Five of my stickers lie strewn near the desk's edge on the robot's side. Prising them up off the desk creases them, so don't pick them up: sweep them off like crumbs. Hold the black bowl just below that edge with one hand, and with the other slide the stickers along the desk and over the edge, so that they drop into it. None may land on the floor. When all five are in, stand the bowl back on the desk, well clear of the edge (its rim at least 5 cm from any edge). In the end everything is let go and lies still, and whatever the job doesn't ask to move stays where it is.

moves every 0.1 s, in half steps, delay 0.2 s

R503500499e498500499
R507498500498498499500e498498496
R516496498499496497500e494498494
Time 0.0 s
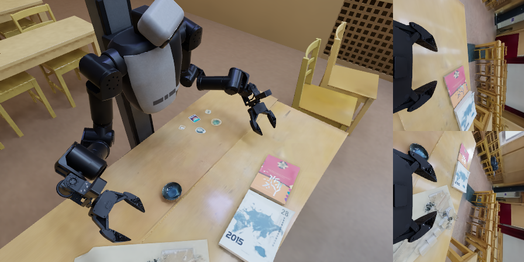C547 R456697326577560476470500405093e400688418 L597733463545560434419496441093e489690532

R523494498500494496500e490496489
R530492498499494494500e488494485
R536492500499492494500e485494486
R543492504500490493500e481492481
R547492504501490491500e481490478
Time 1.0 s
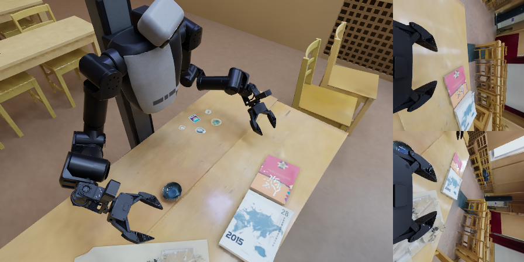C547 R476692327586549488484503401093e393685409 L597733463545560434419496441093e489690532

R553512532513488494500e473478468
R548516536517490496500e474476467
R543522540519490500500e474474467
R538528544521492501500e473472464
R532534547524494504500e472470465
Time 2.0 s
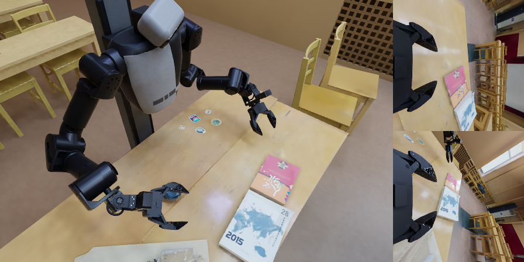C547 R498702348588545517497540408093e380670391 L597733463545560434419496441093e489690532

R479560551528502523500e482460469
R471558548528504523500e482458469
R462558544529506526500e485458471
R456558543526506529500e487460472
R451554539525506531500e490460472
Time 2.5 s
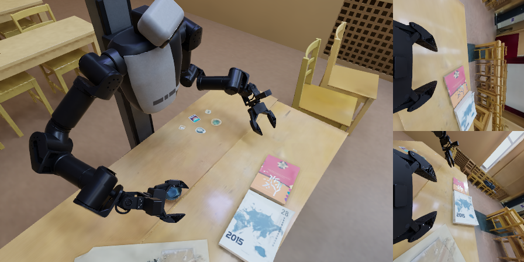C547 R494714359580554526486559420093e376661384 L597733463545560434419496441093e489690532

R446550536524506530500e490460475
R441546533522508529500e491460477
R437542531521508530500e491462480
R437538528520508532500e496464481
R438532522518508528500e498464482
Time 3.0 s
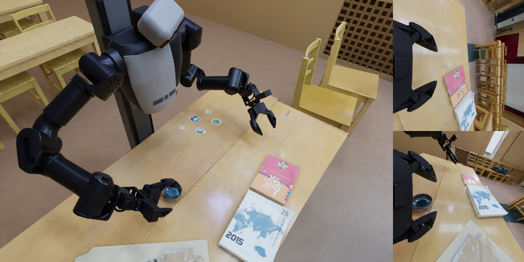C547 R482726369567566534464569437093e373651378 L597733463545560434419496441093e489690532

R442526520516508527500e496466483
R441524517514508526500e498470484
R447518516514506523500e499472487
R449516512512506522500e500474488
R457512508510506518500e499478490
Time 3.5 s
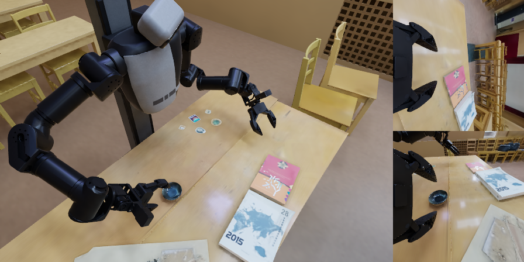C547 R467732374553575540444566451093e372642374 L597733463545560434419496441093e489690532

R462508507506504516500e500482493
R470506507506502513500e499486494
R478504505505502508500e500490496
R487502501e499494497
R494502501e500496500
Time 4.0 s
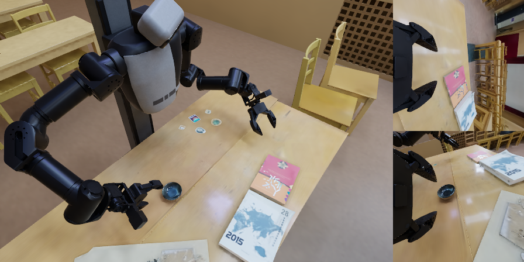C547 R458734376544578544433561458093e372638372 L597733463545560434419496441093e489690532

hold
hold
hold
hold
R505506503501500503484
R510512507501500503484
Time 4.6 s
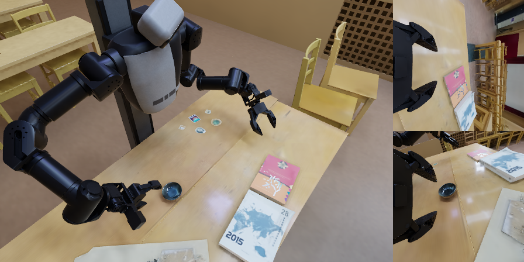C547 R457735376543579544432560458093e372637372 L597733463545560434419496441093e489690532

R513516509501500498470
R511518509501500498477
R511518509500500500469
R511518509500500500479
R512518508500500500471
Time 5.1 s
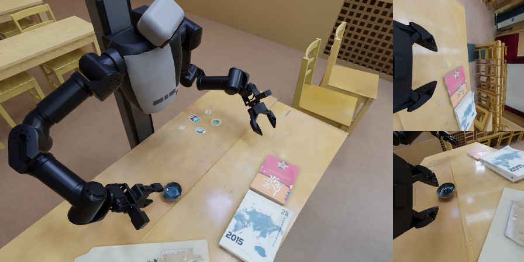C547 R460738378543579544432560458062e373642372 L597733463545560434419496441093e489690532

R509518508500500500480
R507514507500500500487
R506514506502500501492
R506514506500500500495
R507512507
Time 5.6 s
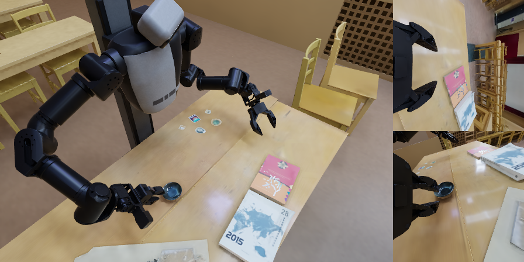C547 R462741380543579544432560458030e375646374 L597733463545560434419496441093e489690532

R506510509
R505510508
R504510505
R503508502
R503508502
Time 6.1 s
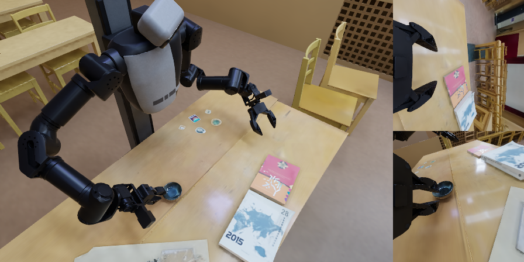C547 R463744381543579544432560458026e376649375 L597733463545560434419496441093e489690532

R503508502
R504510505
R504510505
R504510505
R502510504
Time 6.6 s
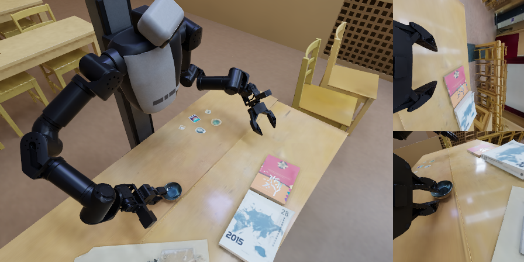C547 R464746382543579544432560458026e377651375 L597733463545560434419496441092e489690532

R502510504
R504510505
R505508503
R502506501
hold
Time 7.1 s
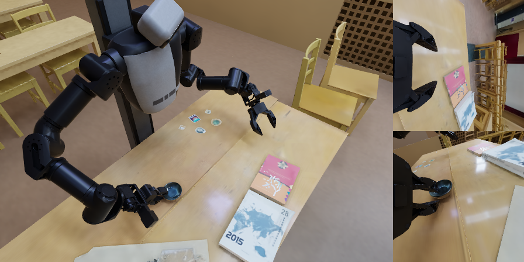C547 R465747383543579544432560458026e377652376 L597733463545560434419496441092e489690532

hold
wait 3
R499500502502500501474
R499500502502500501474
R502500501500500500483
R500500500500500500495
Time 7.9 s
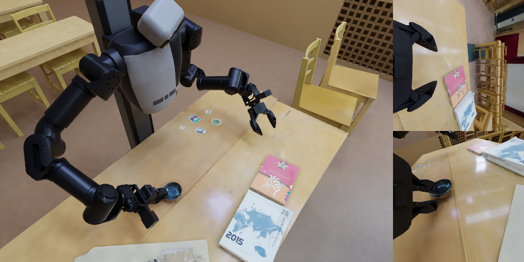C547 R465748383543579544432560458007e377653376 L597733463545560434419496441092e489690532

R500500500500500500494
R500500500500500500494
R500488500
R500476500
R499470497
R500482496
R499494497
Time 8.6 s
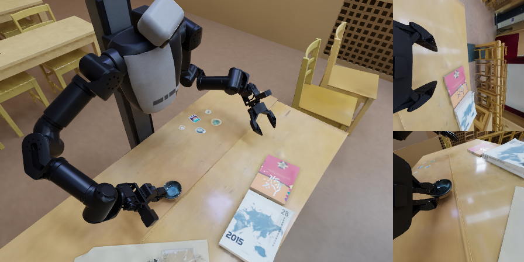C547 R465745383543579545432560459007e377652376 L597733463545560434419496441092e489690532

hold
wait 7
R501500513
R503500525501498498494
R498502532501494498494
R500502529
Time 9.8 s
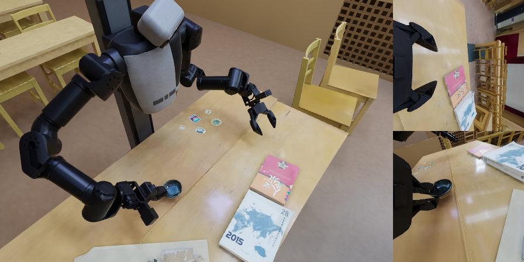C547 R465744385543578545432561458007e376650375 L597733463545560434419496441092e489690532

R503500533501496498494
R500502522
R501502520501496498494
R501502527
R500502536501496498494
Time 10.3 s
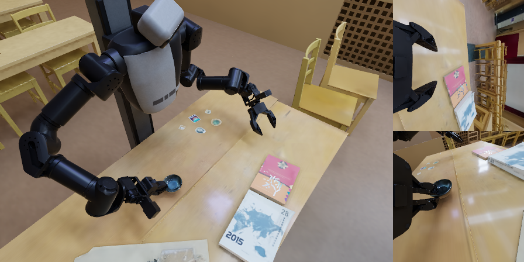C547 R466744390542578546435562456007e374650376 L597733463545560434419496441092e489690532

R499502535501494498494
R501502532
R503502533503496499494
R500502533503494499494
R500502529
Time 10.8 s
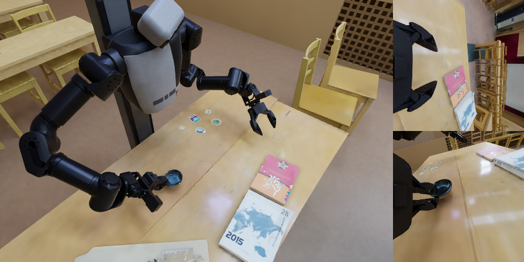C547 R466744399542577548437563454007e373651378 L597733463545560434419496441092e489690532

R499502531501496498494
R498504532502496497494
R500502536502496497494
R502502534501496498494
R500502533501494498494
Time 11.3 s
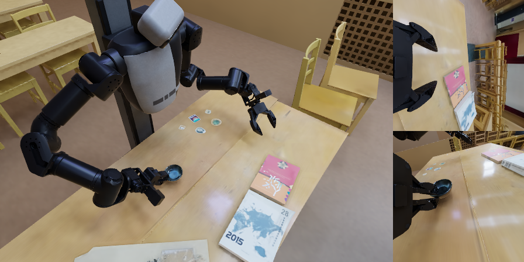C547 R466744405541576550440564453007e373653379 L597733463545560434419496441092e489690532

R500502533
R500502536503496499494
R500502533503494499494
R499502531
R502500530501496498495
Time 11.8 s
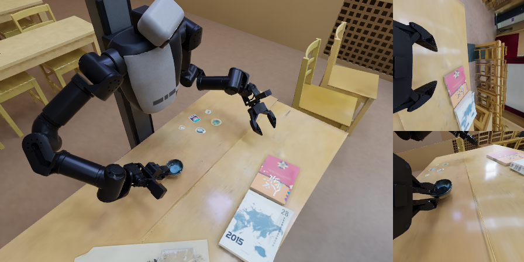C547 R467744412541575553443566451007e372654381 L597733463545560434419496441092e489690532

R499502535502494497494
R499502535502494497494
R500502536
R500502536501496498494
R499502535501494498495
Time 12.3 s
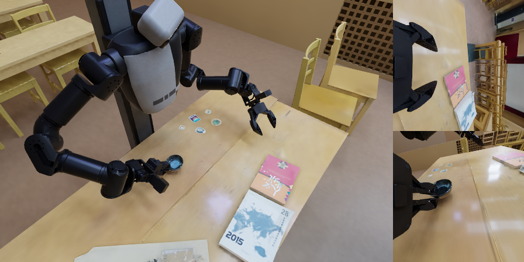C547 R467744420540573555446567449007e372656383 L597733463545560434419496441092e489690532

R499500531
R499502531503496499494
R500502533501496498495
R502502534501494498494
R502500534501494498495
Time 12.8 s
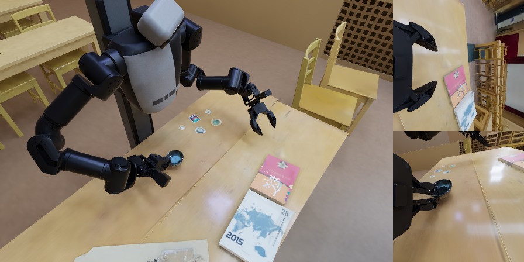C547 R467745427539573557449568447007e372659385 L597733463545560434419496441092e489690532

R502500534501496498494
R502500534501496498494
R499502535503494499495
R499502531
R500502529501496498495
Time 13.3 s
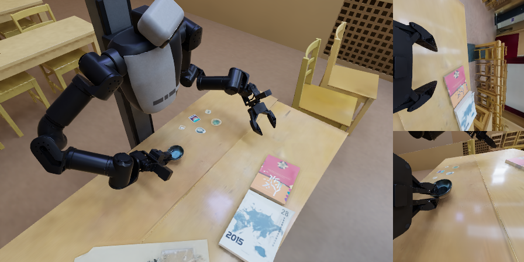C547 R467744435537571559452570446007e373661387 L597733463545560434419496441092e489690532

R501500532502496497495
R502500534502496497495
R502500534501494498495
R500500536
R502500534501496498494
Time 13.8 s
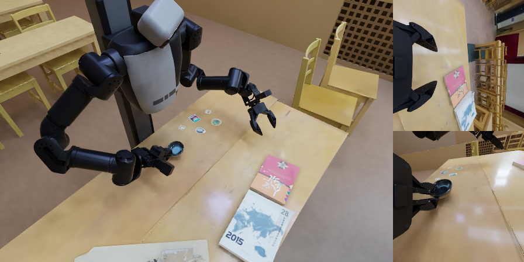C547 R468745441537571561455571445007e373663389 L597733463545560434419496441092e489690532

R502500534502496497495
R501500532501496498495
R501500532503494499494
R500500533501494498495
R501502532501496498494
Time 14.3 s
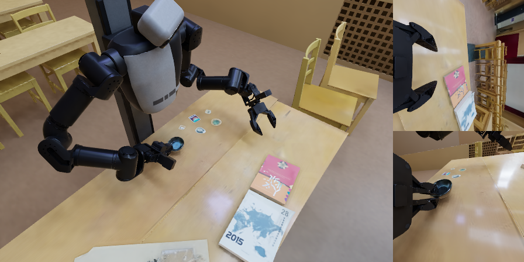C547 R468745449535570563458572444007e374666392 L597733463545560434419496441092e489690532

R502500534502496497495
R502500534501496498495
R500498536503496499494
R500500536504494498495
R500502529
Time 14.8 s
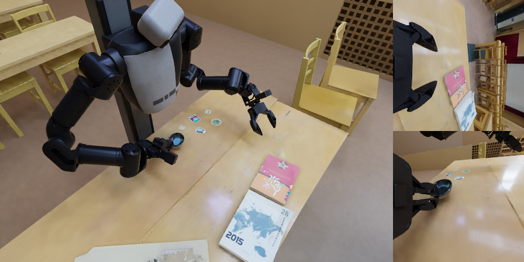C547 R468745457534568565462573443007e375669395 L597733463545560434419496441092e489690532

R502500530501496498495
R501500532501496498495
R502498534501494498495
R502500534
R502500534501496498495
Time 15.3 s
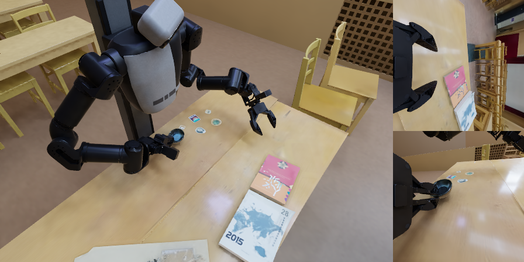C547 R468745464532567567465574442007e376672398 L597733463545560434419496441092e489690532

R502500534502494497495
R502500534502494497495
R502500530
R499500531501496498495
R498500532
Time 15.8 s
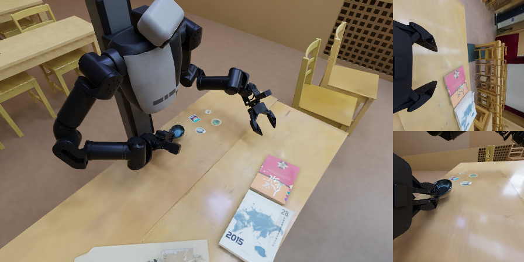C547 R469745471531566568469575442007e378674401 L597733463545560434419496441092e489690532

R497498534501496498495
R496498536501496498495
R498500537503496499495
R498498537503496499495
R497500534501494498495
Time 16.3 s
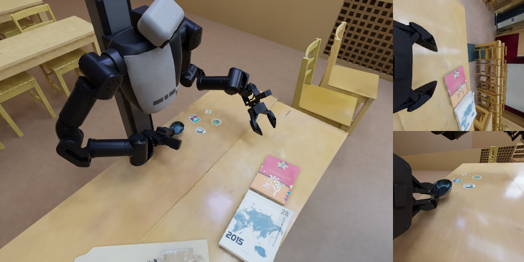C547 R468745478530565570472576441007e379676404 L597733463545560434419496441092e489690532

R498500529
R496500528
R493502529500498500495
R490500534501496498495
R492498535
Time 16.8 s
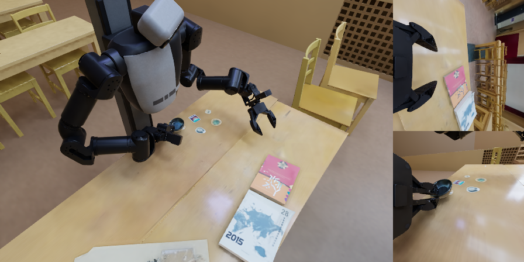C547 R468746484529565570474576441007e379678407 L597733463545560434419496441092e489690532

R492498535
R493498536503498499495
R492498535
R492498531501498498495
R489498531
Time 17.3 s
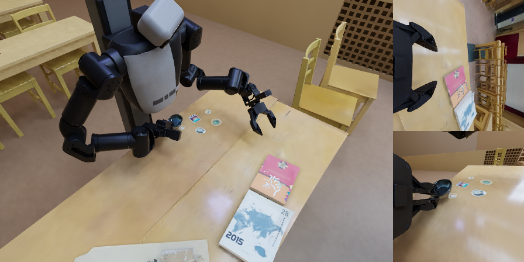C547 R466746492529564571476577441007e379679411 L597733463545560434419496441092e489690532

R489496531
R487496535
R487498535502498501495
R487498535
R488500530
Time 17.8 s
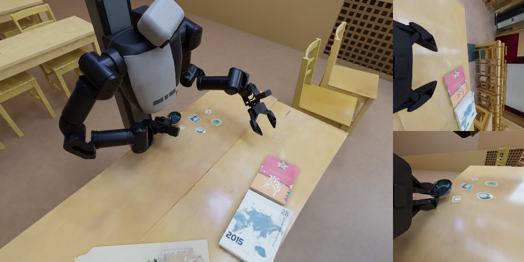C547 R463746498528564571477577440007e377679414 L597733463545560434419496441092e489690532

R485500531
R486498529
R486498529
R488498530
R485496533
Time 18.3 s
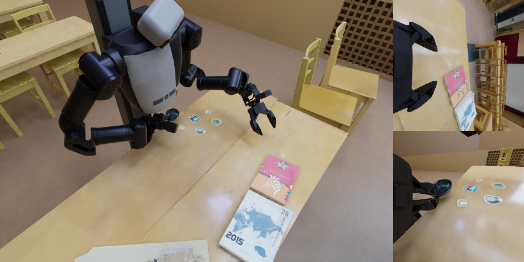C547 R460746505528564572477577440007e376678418 L597733463545560434419496441092e489690532

R484496532
R484498532
R485498533
R484498532
R486496529
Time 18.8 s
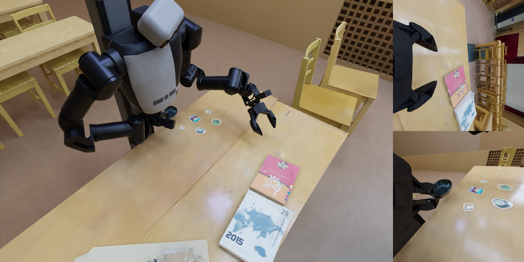C547 R457746511528564571477577440007e374678421 L597733463545560434419496441092e489690532

R488506526500498500495
R488514526497500501495
R486520525496500502495
R485516526495500504495
R490518520495500504495
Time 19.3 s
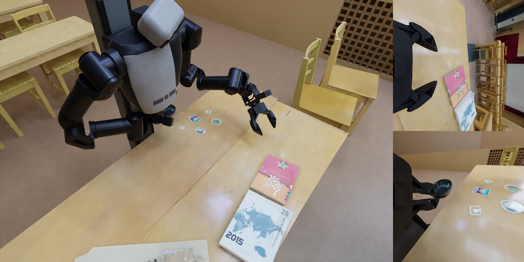C547 R453749517527565570477576439007e373678424 L597733463545560434419496441092e489690532

R492508516
R496512507497500501495
R501516503494502501495
R500518504
R498514506496500502495
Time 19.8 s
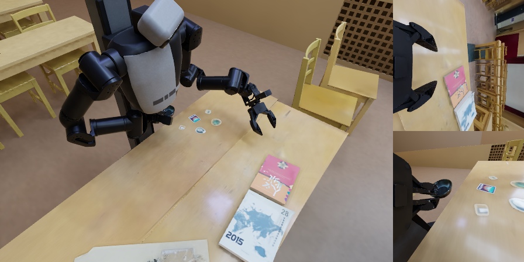C547 R452753519527569567475572436007e373678427 L597733463545560434419496441092e489690532

R498514503496500502495
R501512503496500502495
R499514502
R501506506
R501506503497500501495
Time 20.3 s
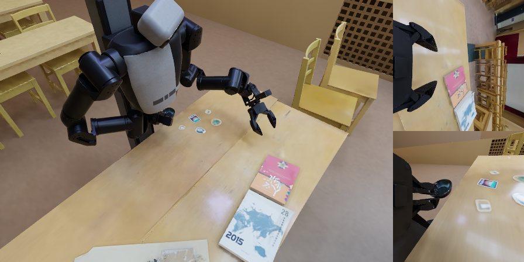C547 R452757519526572565473570434007e374678429 L597733463545560434419496441092e489690532

R502506504
R500508504497500501495
R500508504
R500508504497502501495
R501508503
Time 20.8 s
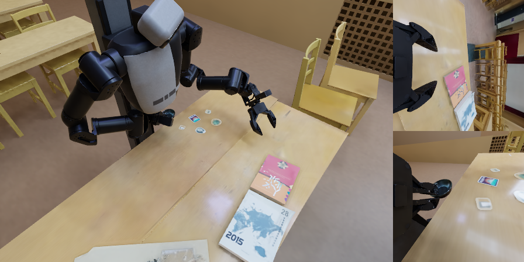C547 R452759519526573563473568432007e374679430 L597733463545560434419496441092e489690532

R498508506499500502495
R500508504
R501508503497500501495
R501510503
R500508504497500501495
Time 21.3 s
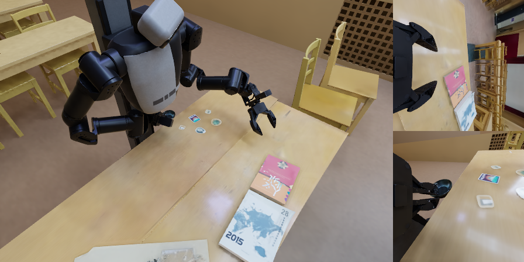C547 R452761519526574562471567432007e374679431 L597733463545560434419496441092e489690532

R500504504
R502500504
hold
hold
hold
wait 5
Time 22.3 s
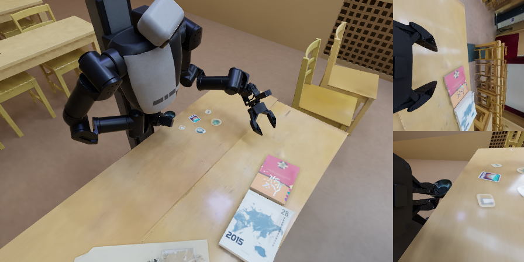C547 R452762519526575561471566431007e375679432 L597733463545560434419496441092e487690533

L470504507502502501500
L442506512503502502500
L424512515505502503500
L424510515505504503500e456482560
L425510516505504503500e462476570
L454508516506504502500
L451508509503502502500
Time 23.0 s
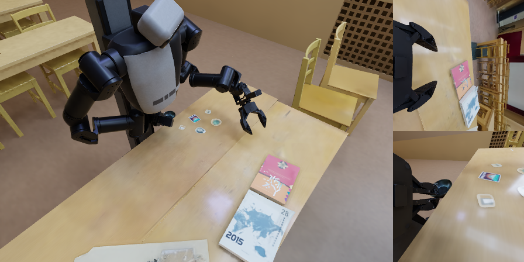C547 R452762519526575561471566431007e375679432 L583734466543562435418497443092e479688540

L439506513504502500500
L424510515505504503500e462466559
L451506509e491472558
L452508515506504502500
L436508514506502502500
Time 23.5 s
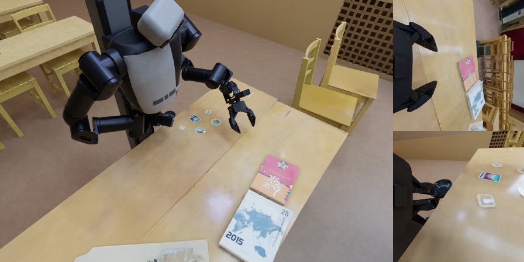C547 R452762519526575561471566431007e375679432 L568736470541565436417497444092e469682551

L424508515505502503500
L450506508e488468545
L453506510503502502500e498464551
L440506516507506500500
L422508514505506503500
